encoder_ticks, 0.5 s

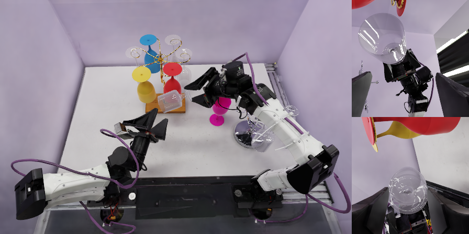R joints 29 77 80 -34 -19 76, 293 -33 335, 54 69 -48, -26 -41 -88, 56. L joints -67 46 16 49 -48 -91, 204 88 315, 93 -29 22, -13 31 94, 91. Camera -204 25 954, 53 0 -84, -2 -100 -2
2382,2927,2960,1658,1830,2918,56,1288,2573,2225,2608,1500,1009,91

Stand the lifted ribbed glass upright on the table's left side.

2390,2911,2960,1700,1812,2927,15,1285,2578,2224,2616,1499,1004,91
